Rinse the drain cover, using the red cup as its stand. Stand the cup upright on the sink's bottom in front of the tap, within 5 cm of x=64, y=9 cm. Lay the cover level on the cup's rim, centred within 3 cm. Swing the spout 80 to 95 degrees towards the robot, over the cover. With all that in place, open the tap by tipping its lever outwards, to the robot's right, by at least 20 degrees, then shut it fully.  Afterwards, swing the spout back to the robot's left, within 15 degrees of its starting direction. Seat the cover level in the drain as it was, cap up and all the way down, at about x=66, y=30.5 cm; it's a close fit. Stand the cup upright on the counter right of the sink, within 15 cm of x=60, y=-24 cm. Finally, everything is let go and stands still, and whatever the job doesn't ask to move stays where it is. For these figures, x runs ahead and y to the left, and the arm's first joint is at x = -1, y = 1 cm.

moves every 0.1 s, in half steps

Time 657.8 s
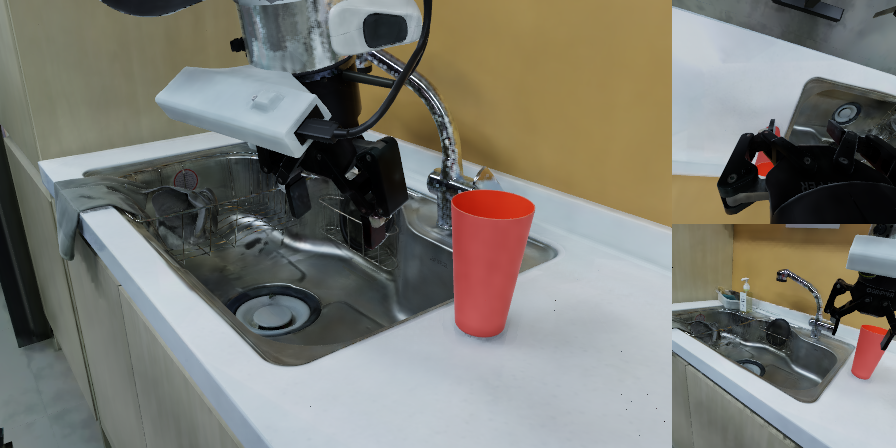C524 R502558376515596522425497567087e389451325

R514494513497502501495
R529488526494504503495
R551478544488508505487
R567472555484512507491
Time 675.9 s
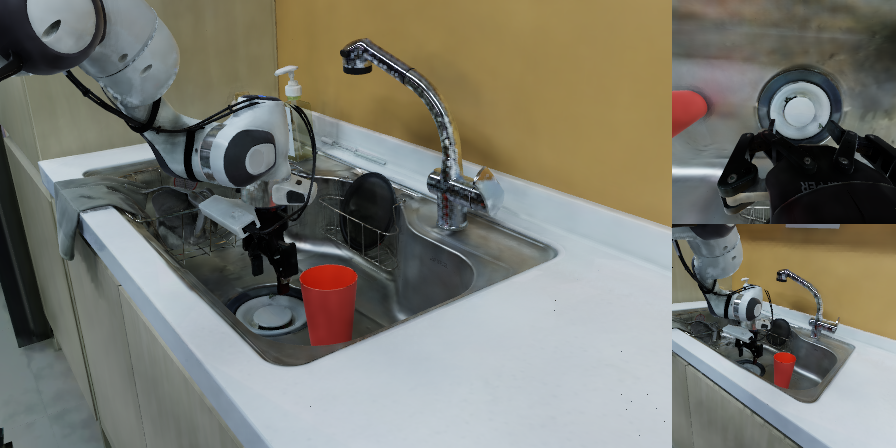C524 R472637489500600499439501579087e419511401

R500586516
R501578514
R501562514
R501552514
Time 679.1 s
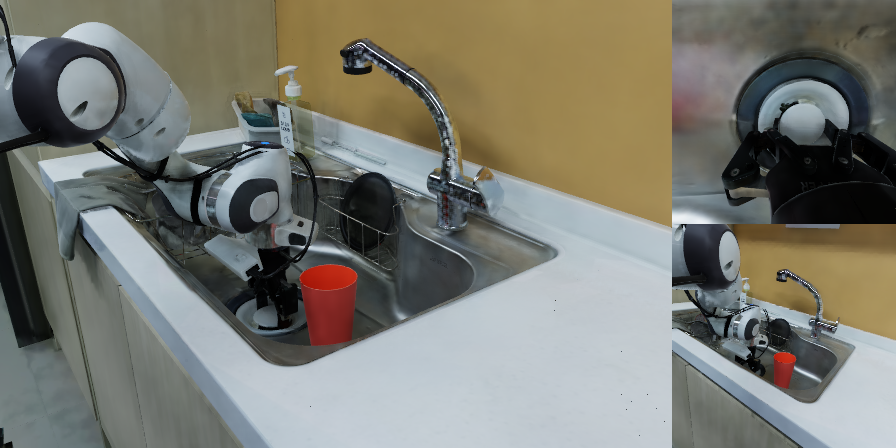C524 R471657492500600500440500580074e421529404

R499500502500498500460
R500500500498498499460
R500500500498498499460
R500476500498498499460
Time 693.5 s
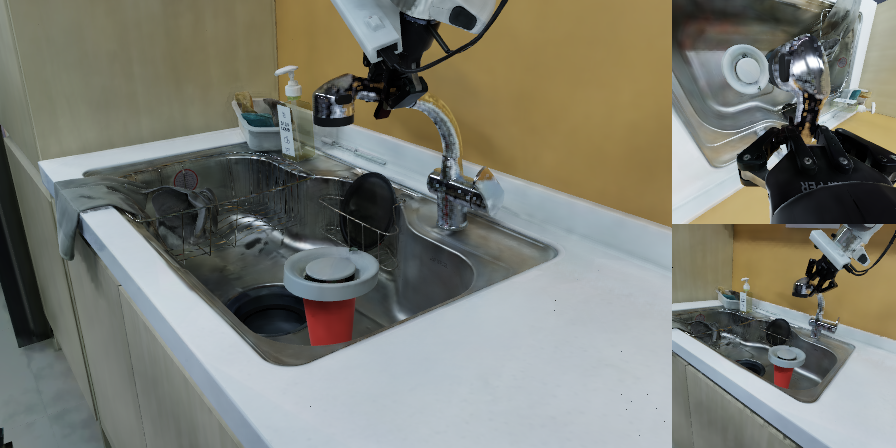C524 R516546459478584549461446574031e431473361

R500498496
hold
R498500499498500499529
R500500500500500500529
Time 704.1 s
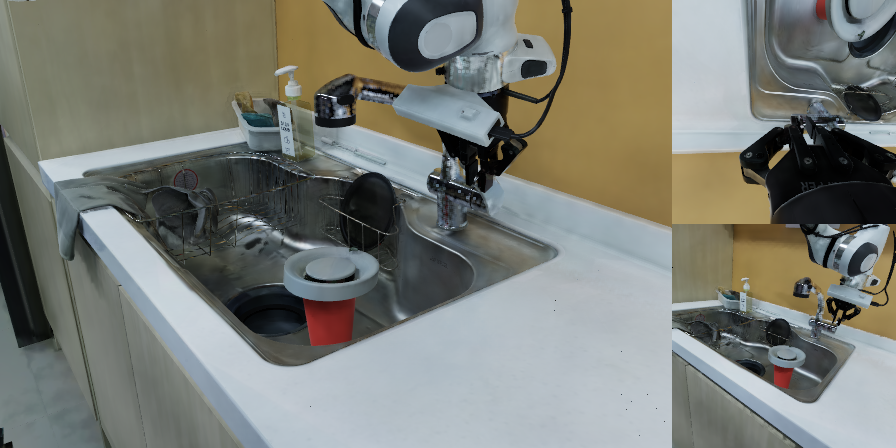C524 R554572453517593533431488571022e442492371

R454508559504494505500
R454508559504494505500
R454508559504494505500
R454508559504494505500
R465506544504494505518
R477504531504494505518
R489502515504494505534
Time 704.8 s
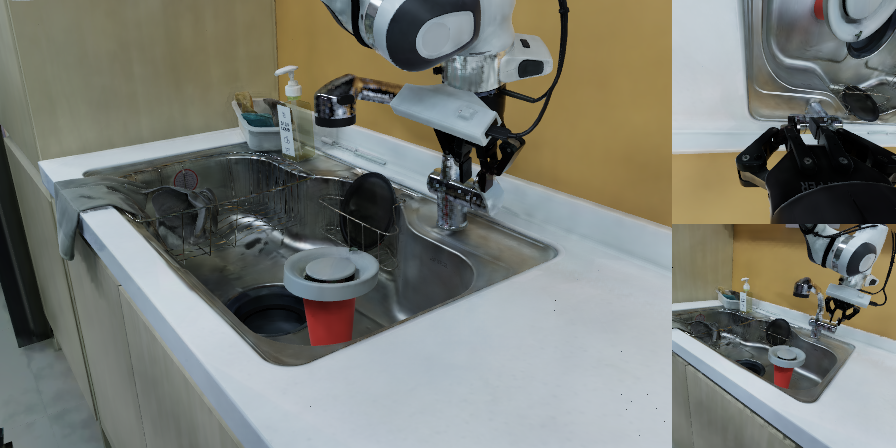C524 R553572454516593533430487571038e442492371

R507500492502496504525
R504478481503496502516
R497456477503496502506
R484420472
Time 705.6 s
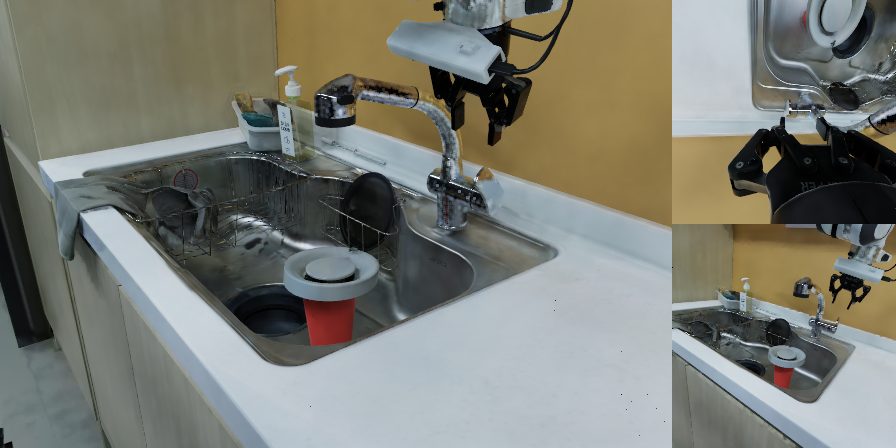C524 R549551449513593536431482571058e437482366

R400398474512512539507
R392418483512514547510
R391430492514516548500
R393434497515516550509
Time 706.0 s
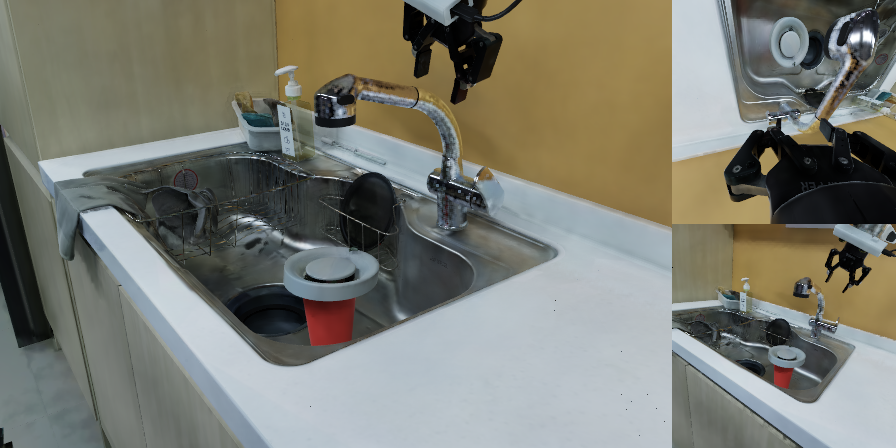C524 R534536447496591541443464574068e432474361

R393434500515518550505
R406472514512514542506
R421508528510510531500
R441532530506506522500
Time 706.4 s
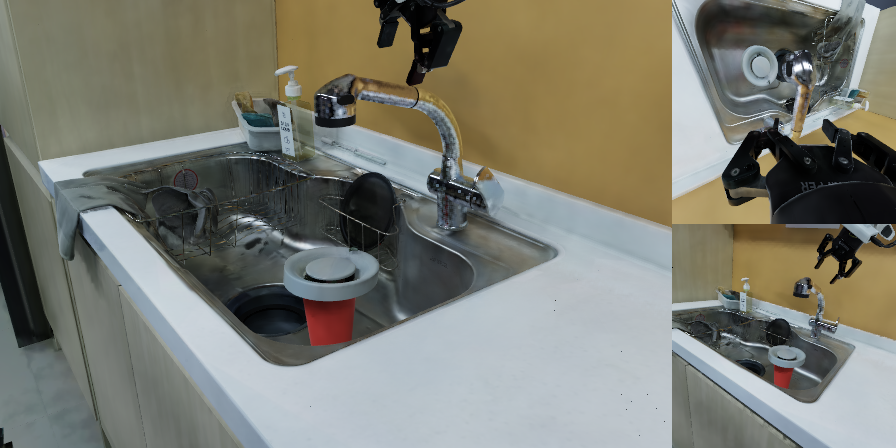C524 R521531449481586548456449574075e429470358

R459548531502504513500
R477546528501504505500
R488542528
R496528523
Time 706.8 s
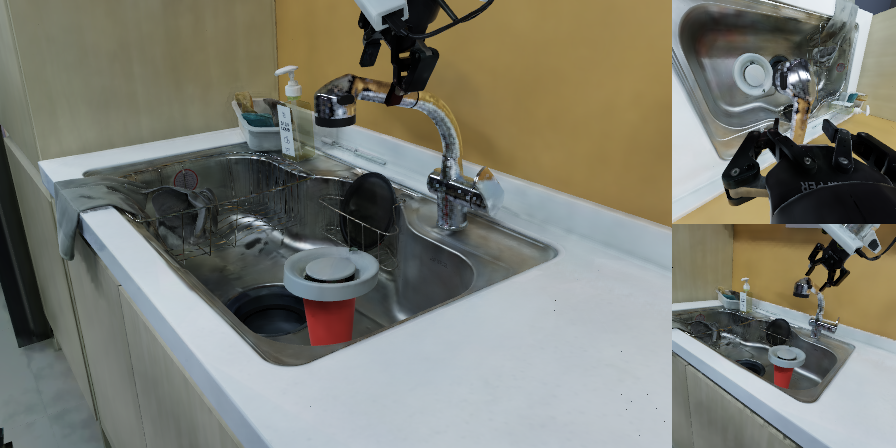C524 R515538452477585547459447575075e428470359

R500524521
R502520520
R502520520
R502520520
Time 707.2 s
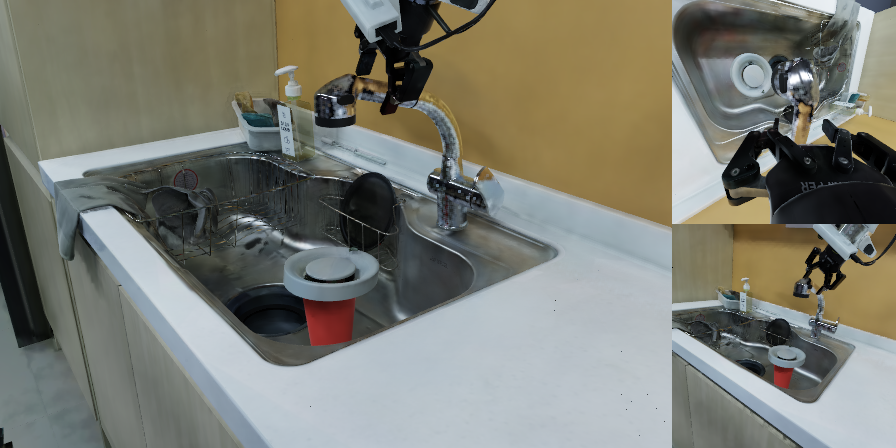C524 R514541454477585547460447575075e428470359

R504520521
R505516519
R507516520
R507516520
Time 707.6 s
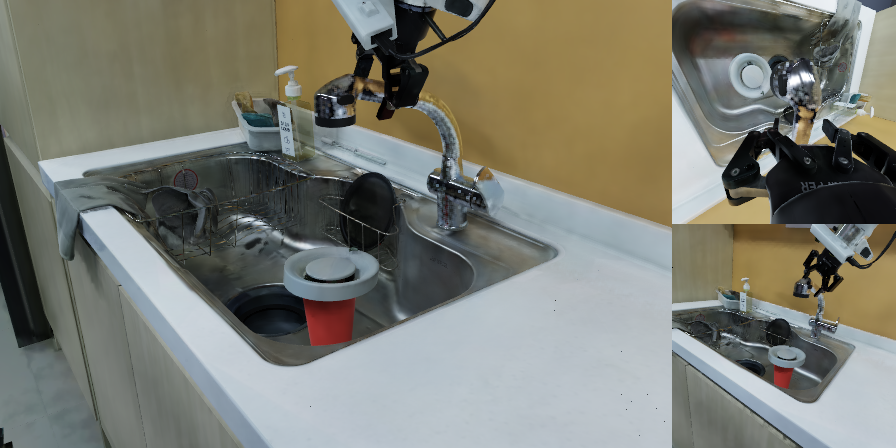C524 R513543455477585547460447575075e428470360

R508514518504500498460
R509512517504500498460
R513508514504500498460
R513508514502500497460
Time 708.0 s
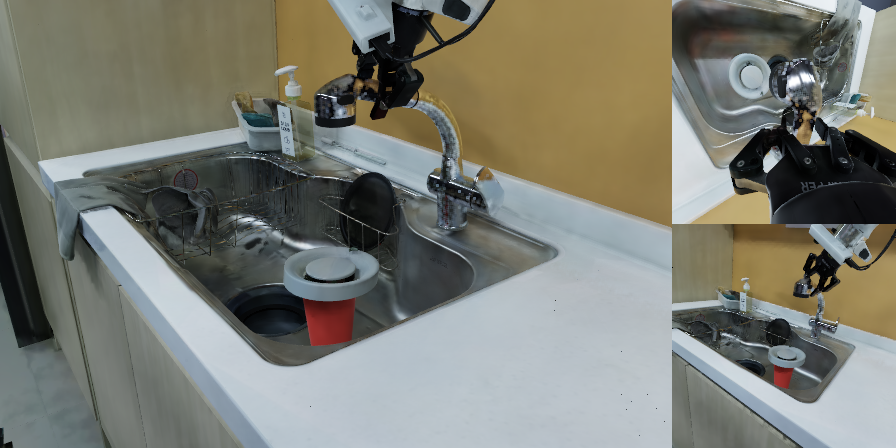C524 R513544455477585548460447575048e427470360

R513506514502500497460
R513506514502500497460
R512506512502500497466
R512506512502500497469
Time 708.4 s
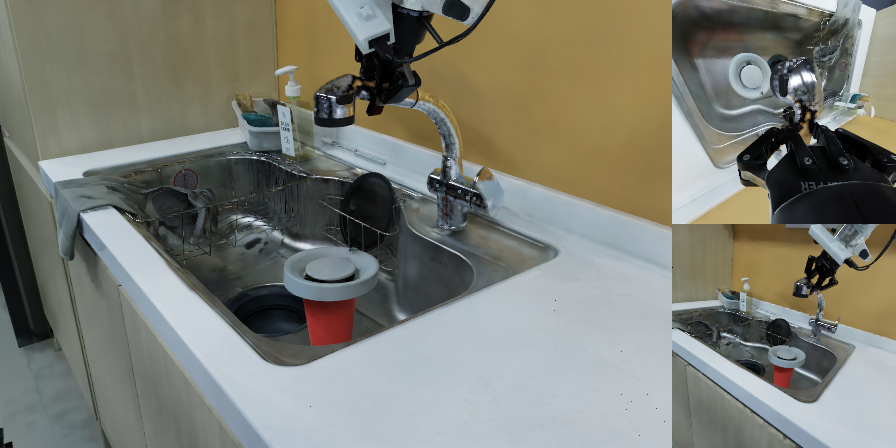C524 R513544455477585548460447575031e427470360

R512506512502500497469
R512506512502500497469
R512506512
R512506512
R512506512
R512506512
R512506512
R512506512
R512506512
R512506512
R512506512
R512506512
R512506512
R512506512
R500502516504508498490
R491500520504518498490
R482500538505532499490
R477500551505542499490
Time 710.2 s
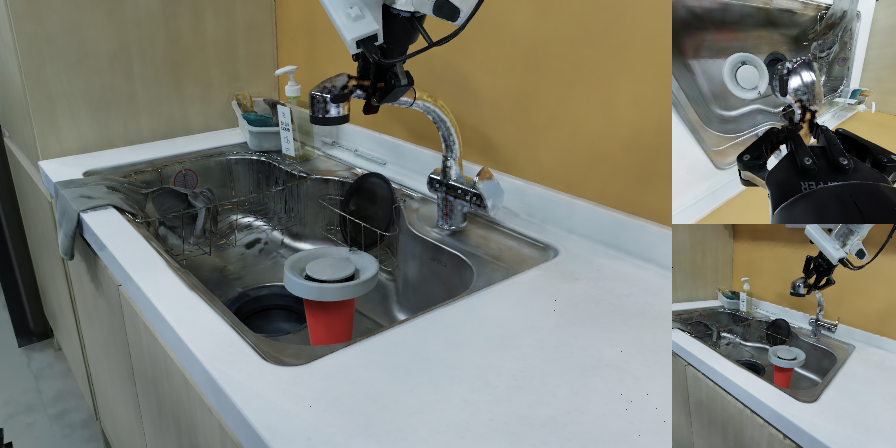C524 R512544458481585550466447577031e425469360

R474500564504550500490
R477498570506556501490
R482498575507558500490
R486498575505558499490
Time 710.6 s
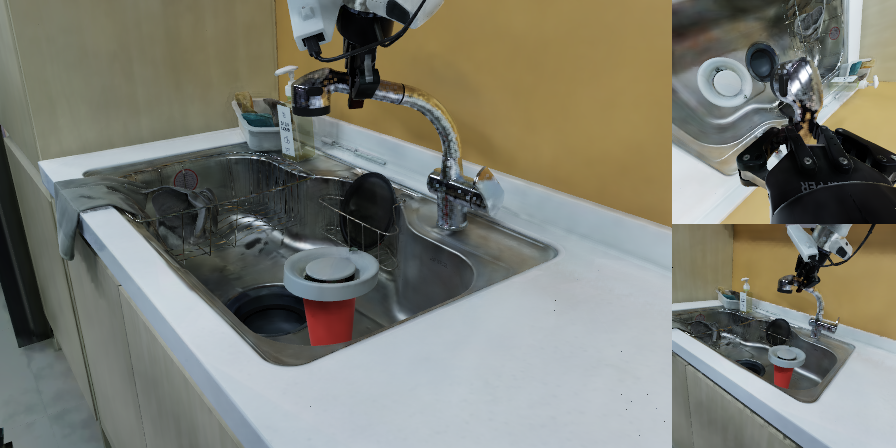C524 R508544468494583555489444582031e419466361

R493496575505556499490
R499496573504556500490
R505496570503554499490
R510496571503554499490
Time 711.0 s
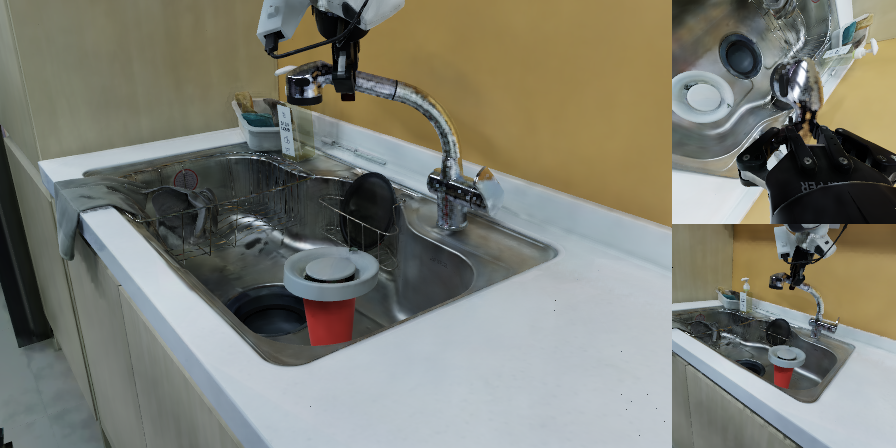C524 R507543479510581557513442580031e415466365

R514494571502554501490
R519494571503556502490
R527494573502556504490
R531494574504558505490
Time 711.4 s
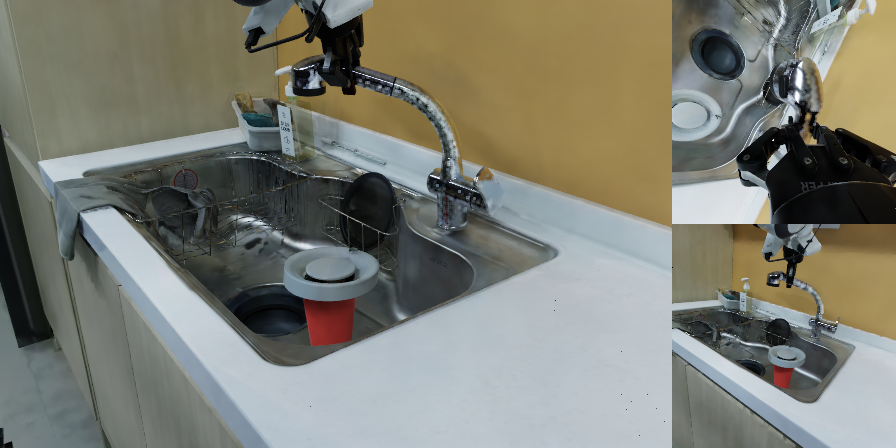C524 R509542489525580554533440573031e413468371

R537492575504558505490
R543492574504558505490
R549492570504560505490
R552492565504556505490
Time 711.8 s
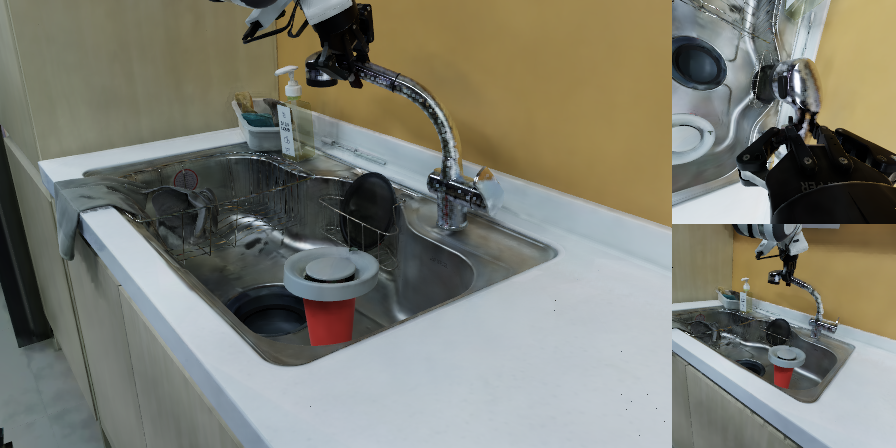C524 R514542498538579548552439559031e412475381

R544494551502544504490
R542494543502538504490
R540494535500534504490
R537496531498532503490
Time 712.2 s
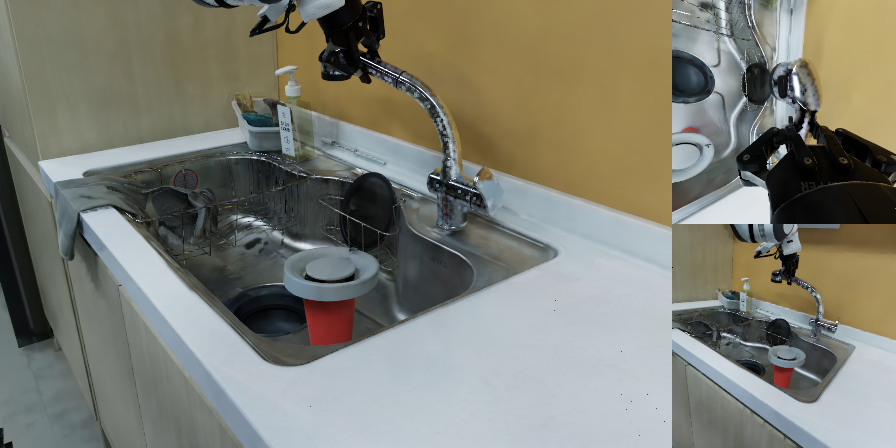C524 R518541504544579543563439548031e412481388

R534496525498528503490
R528496519497522501490
R526496515497518501490
R525498512496518500490
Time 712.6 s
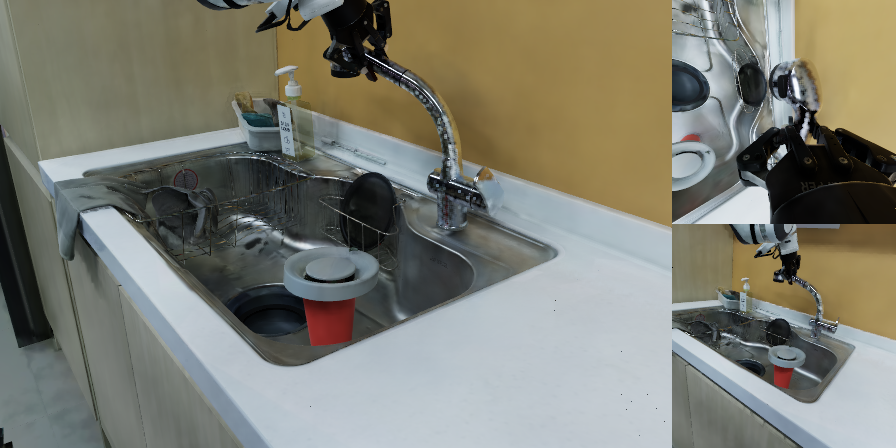C524 R521541506547579539568439541031e413486392

R527498513496518500490
R527496513496520500490
R523498509496516500490
R518498506496510500490
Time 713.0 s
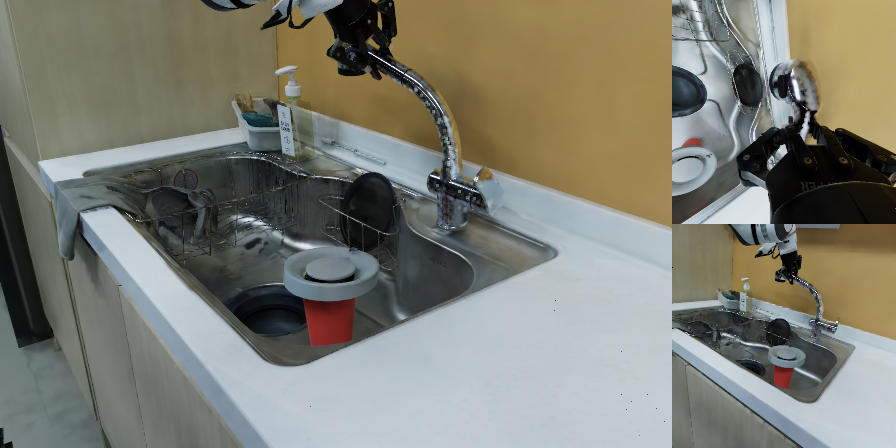C524 R523540508549579537571439536031e414490394

R512498503496506500490
R509500501494504499490
R509500501494504499490
R509500501494504499490
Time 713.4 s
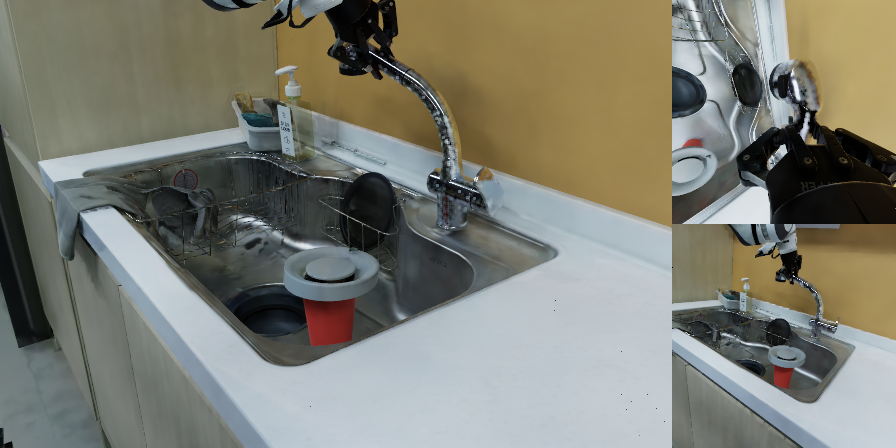C524 R524540508550579535571439535031e414491394

R507500500
R507500500
R505500499
R503500499498500499534
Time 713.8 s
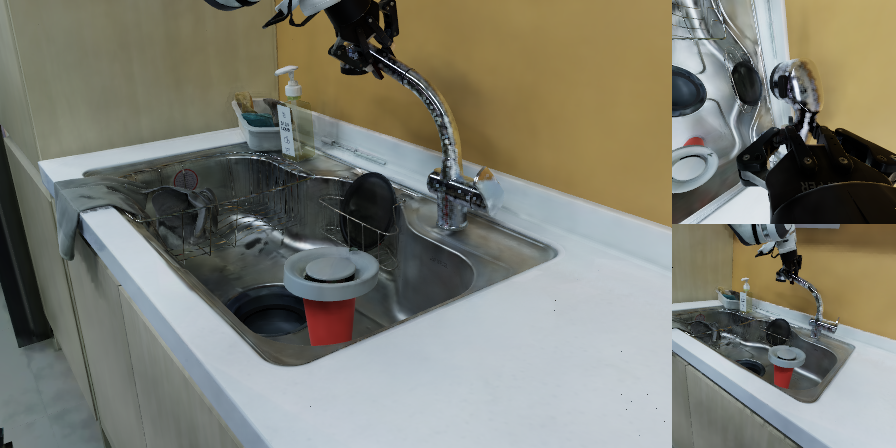C524 R524540508550580533572440535031e415493395

R498500499500498500534
R487482490501498498534
R473462482500498500526
R451438465499496502517
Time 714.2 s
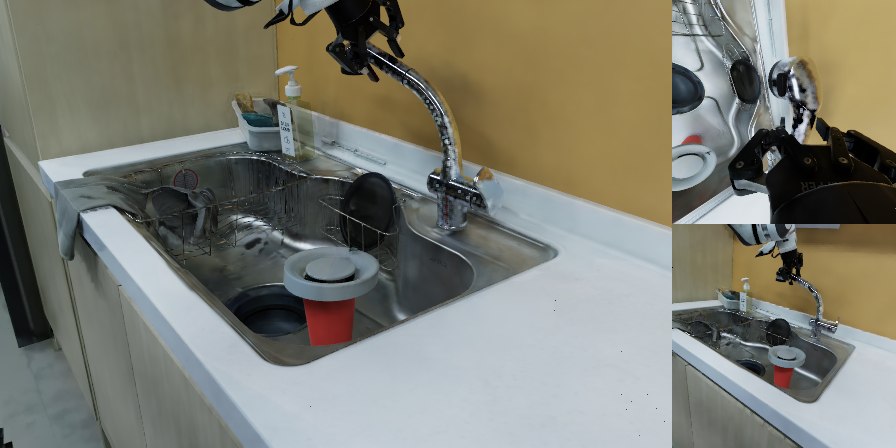C524 R525539508552579532571439536061e415492395

R427420446498492503508
R418452422491482511500
R416494402483474518500
R427522407482472519500
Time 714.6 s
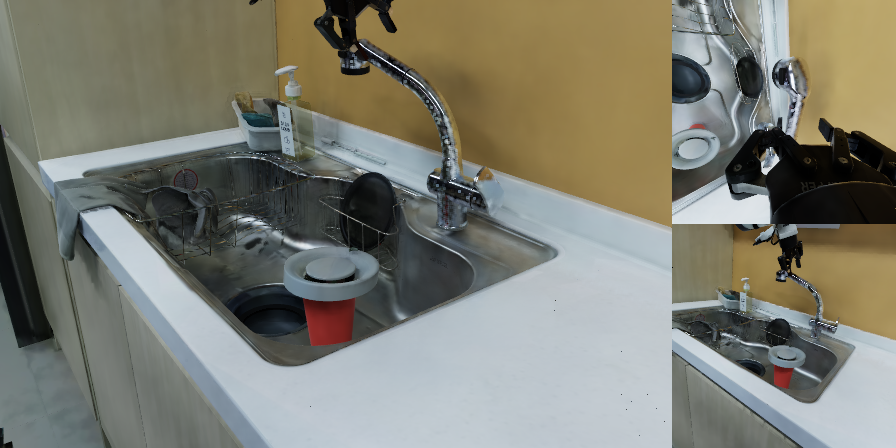C524 R520530501550581532569441542065e410483390

R432552410479468520506
R431568416479464520506
R435562429482466519506
R436562428482466519500
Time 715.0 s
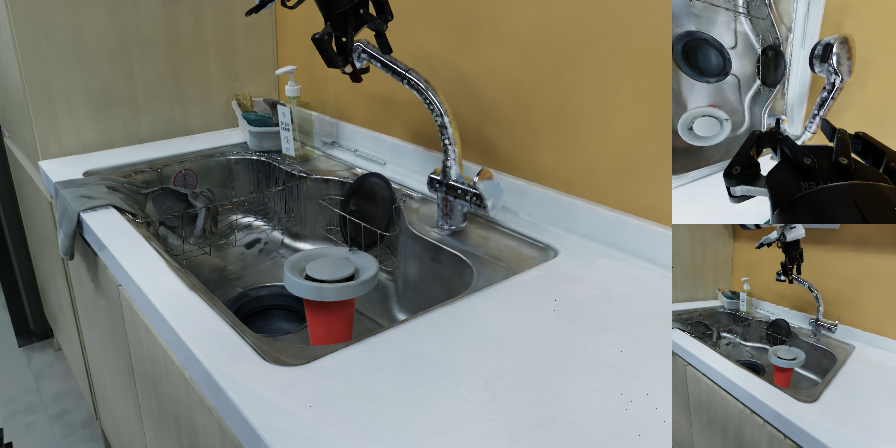C524 R517539491542587527565450557071e409478385

R435562425481462521500
R436550435486466520500
R435552432485464521505
R432556430484462523505
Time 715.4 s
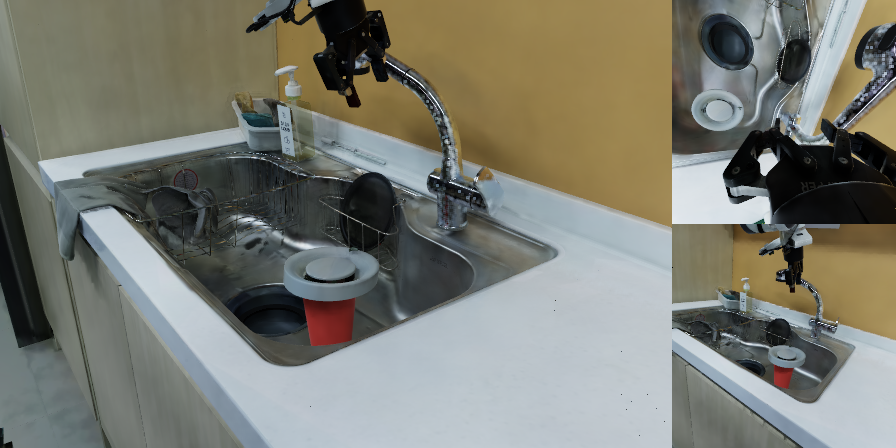C524 R515548482534592522559462571074e411476383

R433548440488466521500
R434552438486466520500
R432556435485464521500
R435548441488466521500
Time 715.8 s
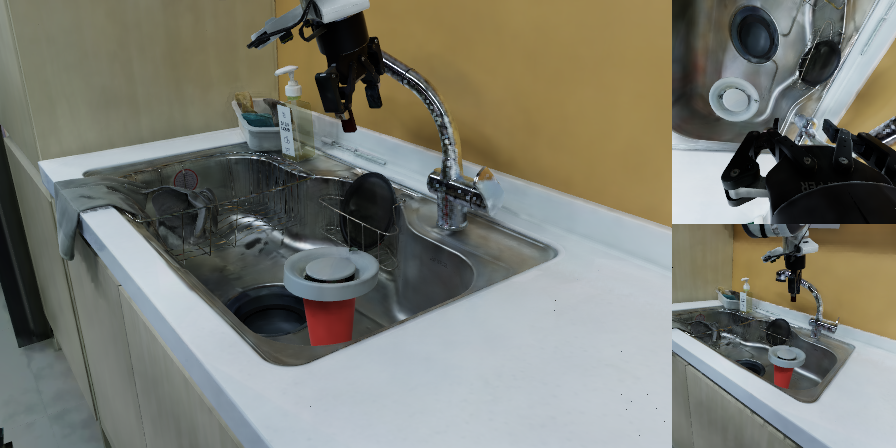C524 R513556474525596516551473582076e412475381

R434550438486464520505
R434554434485462521505
R434546443489466519505
R436550439489466519500
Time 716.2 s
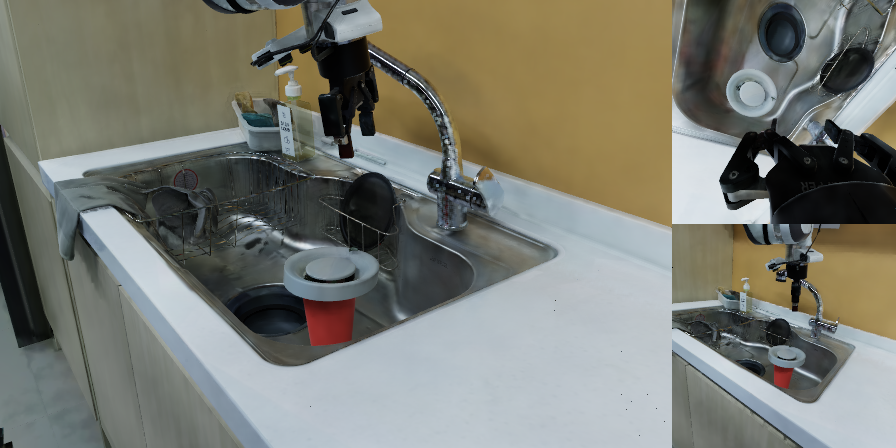C524 R511565466517598509540485590081e413475380

R435554437486466520500
R436550439487468518500
R439556441488468516506
R443564443488470516506
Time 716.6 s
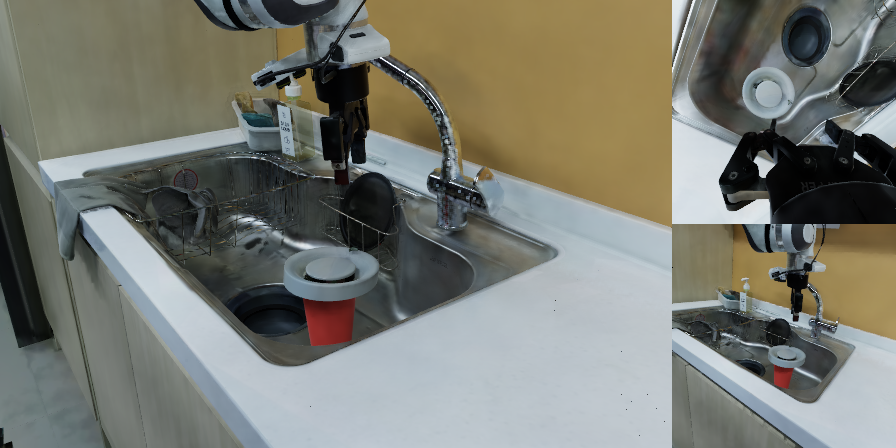C524 R507574458510599502529495596085e415475379

R445574440486470515505
R452556456491476511500
R457558463494480510500
R459556471498482508500
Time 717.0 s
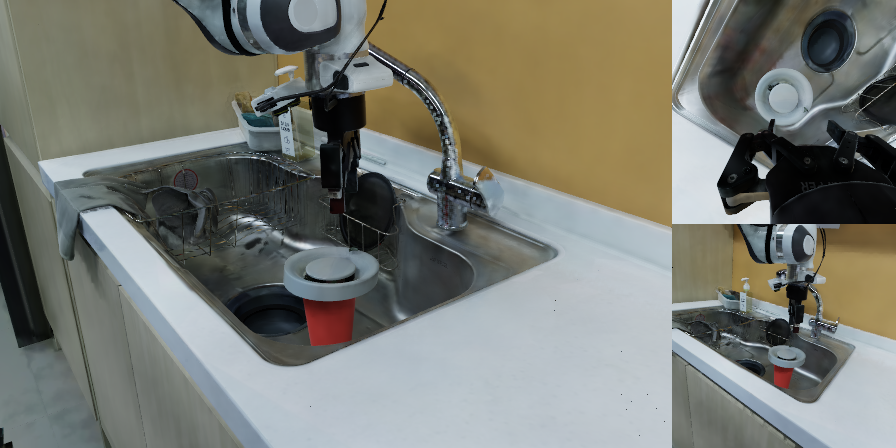C524 R505583451506600496521502598088e416476380

R461556475499484506500
R464552479500486504500
R467540485502488504500
R469534489503488502500
